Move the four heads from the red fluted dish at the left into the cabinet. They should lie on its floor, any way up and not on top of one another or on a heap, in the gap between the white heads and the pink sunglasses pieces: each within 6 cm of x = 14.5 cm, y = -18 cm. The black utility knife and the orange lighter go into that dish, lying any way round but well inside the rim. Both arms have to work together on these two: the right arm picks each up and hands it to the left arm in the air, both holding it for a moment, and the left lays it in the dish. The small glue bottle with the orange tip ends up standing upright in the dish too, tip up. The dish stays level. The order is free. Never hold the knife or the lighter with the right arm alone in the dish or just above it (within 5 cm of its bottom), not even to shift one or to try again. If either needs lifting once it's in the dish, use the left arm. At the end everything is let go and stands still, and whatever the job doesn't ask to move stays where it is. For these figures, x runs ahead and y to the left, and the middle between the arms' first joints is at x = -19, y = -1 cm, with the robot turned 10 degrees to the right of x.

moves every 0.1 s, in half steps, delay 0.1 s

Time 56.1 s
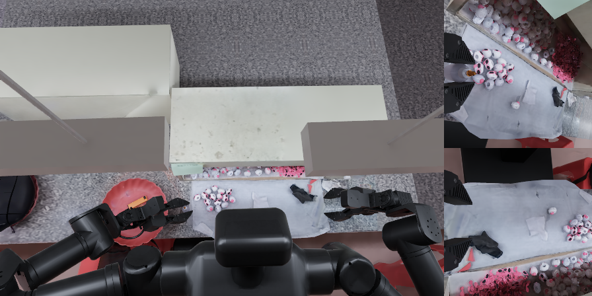C573 R591784286458591502505500600049e634718197 L466794284566570527538500407026e384693219

L359510472
L365522473
L371530473
L409558479
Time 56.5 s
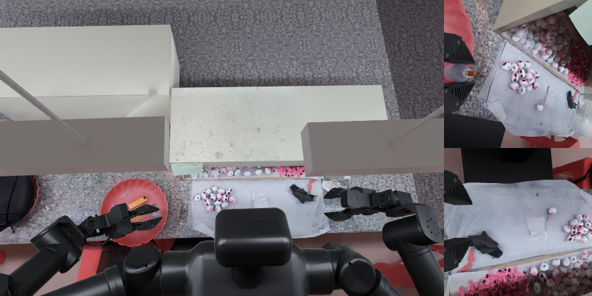C573 R591784286458591502505500600049e634718197 L443796279566570527538500408026e386688214

L443582489
L476570495
L484552497
L494534500
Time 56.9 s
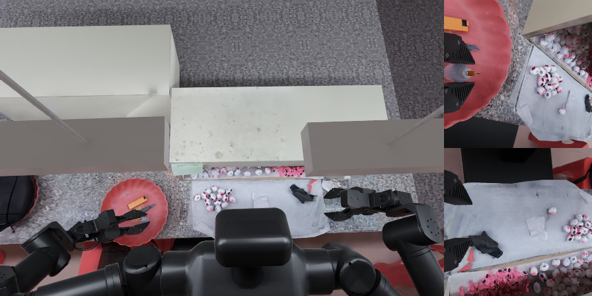C573 R591784286458591502505500600049e634718197 L432809277565571527539500408026e383695219

L498526500
L498514500500502500517
L500504500500502498517
L500500502502500500514
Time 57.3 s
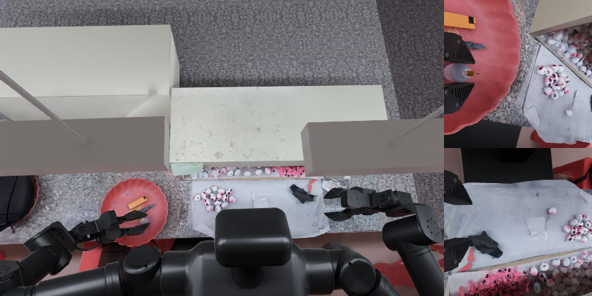C573 R591784286458591502505500600049e634718197 L432813276565571527538500408031e382699222

L500500502500500500506
hold
hold
hold
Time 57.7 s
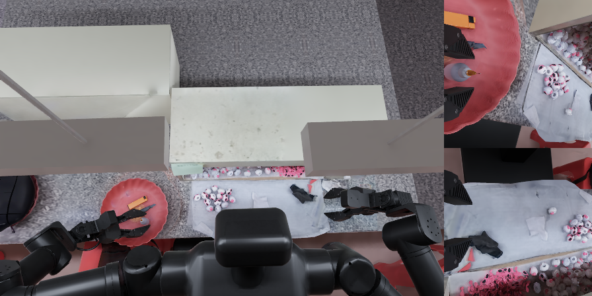C573 R591784286458591502505500600049e634718197 L432813276566571526538499407041e382699221

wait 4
L486482495
L473464488
L459446484502498500508
L459438482502500500508
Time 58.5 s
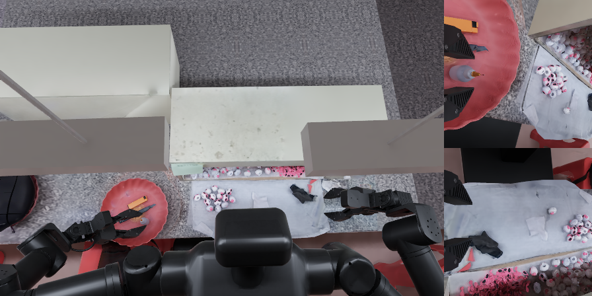C573 R591784286458591502505500600049e634718197 L427807275566570527538500408042e384694218

L451418479500500500512
L447400479500500500508
L455416484500500502511
L469438486500500502508
